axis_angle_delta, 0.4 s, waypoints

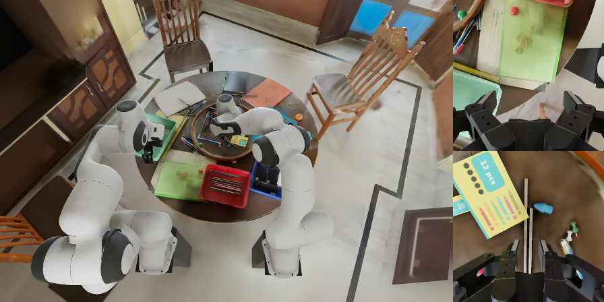R 602 -15 52, -3 -1 -100, -69 72 1, 26. L 330 308 309, -1 -3 -100, -100 -2 1, 85. Camera -191 -30 1257, 50 1 -87, 2 -100 1

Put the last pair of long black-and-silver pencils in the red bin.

right position: 0.5 0.2 -1.5; rotation: 0.39 -0.87 -0.30 1.8; gripper: 2.6
